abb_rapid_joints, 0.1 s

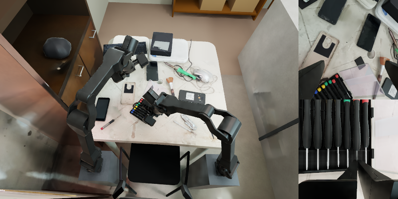R joints 52 114 76 -30 10 -9, 297 26 28, 37 19 -91, 81 -54 22, 0. L joints -23 106 105 -60 -5 -51, 425 143 208, 48 -11 -87, 40 -85 33, 86. Camera -116 45 866, 50 1 -87, 3 -100 0
T_ROB_R: MoveAbsJ [52.4,114.0,76.0,-29.5,10.4,-8.6], vmax, fine, tool0;
T_ROB_R: g_MoveTo 0.1;
T_ROB_L: MoveAbsJ [-23.0,106.2,105.3,-59.9,-5.0,-51.2], vmax, fine, tool0;
T_ROB_L: g_MoveTo 85.9;

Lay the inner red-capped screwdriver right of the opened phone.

T_ROB_R: MoveAbsJ [53.1,108.3,75.4,-33.4,10.6,-7.9], vmax, fine, tool0;
T_ROB_R: g_MoveTo 0.0;
T_ROB_L: g_MoveTo 86.0;
